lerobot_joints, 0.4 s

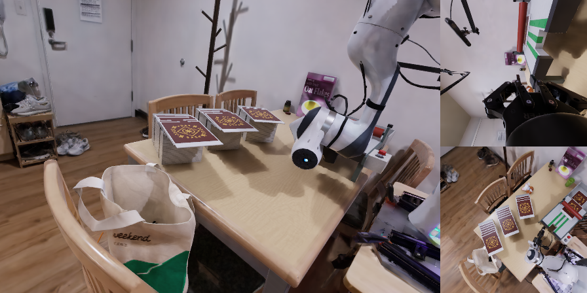R joints 13 29 9 -140 -89 86 79, 453 -112 168, 32 -95 0, -2 -1 -100, 31. Camera 152 821 439, 58 -70 -42, -71 -68 15
{"j1.pos": 12.5, "j2.pos": 29.1, "j3.pos": 8.7, "j4.pos": -140.0, "j5.pos": -89.0, "j6.pos": 86.0, "j7.pos": 79.1, "grip.pos": 36}

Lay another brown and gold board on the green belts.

{"j1.pos": 12.1, "j2.pos": 27.0, "j3.pos": 5.8, "j4.pos": -144.6, "j5.pos": -112.1, "j6.pos": 92.1, "j7.pos": 81.1, "grip.pos": 36}
